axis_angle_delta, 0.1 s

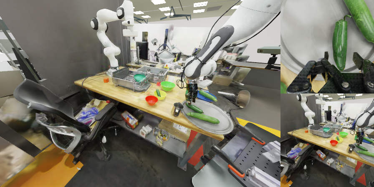R 468 -91 53, -34 -6 -94, -15 99 -1, 56. Camera 200 522 468, 75 -39 -54, -45 -89 2

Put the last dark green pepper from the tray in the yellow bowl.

position: -0.7 0.0 -2.4; rotation: 0.30 -0.92 -0.25 2.0; gripper: 5.7
